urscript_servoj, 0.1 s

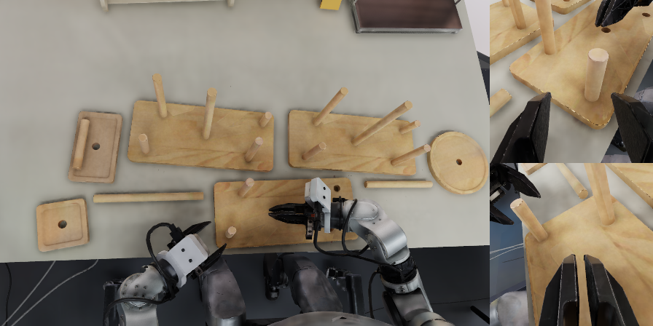R joints -22 -17 19 -18 19 56 51, 226 37 46, 8 92 -39, 89 -24 -38, 5. L joints 31 37 22 -31 -25 15 -58, 180 156 52, 55 -72 -43, -79 -62 4, 45. Camera 146 204 704, 26 -15 -95, 0 -99 16
servoj([-0.3809, -0.2946, 0.3251, -0.3225, 0.3381, 0.9814, 0.8943]) # right
rq_move(240) # right
servoj([0.5475, 0.6486, 0.3798, -0.5490, -0.4281, 0.2629, -1.0204]) # left
rq_move(113) # left

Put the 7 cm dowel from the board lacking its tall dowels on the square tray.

servoj([-0.3710, -0.2864, 0.3410, -0.3320, 0.3302, 0.9850, 0.8772]) # right
rq_move(242) # right
servoj([0.5744, 0.6201, 0.3593, -0.5679, -0.4246, 0.2422, -1.0216]) # left
rq_move(111) # left
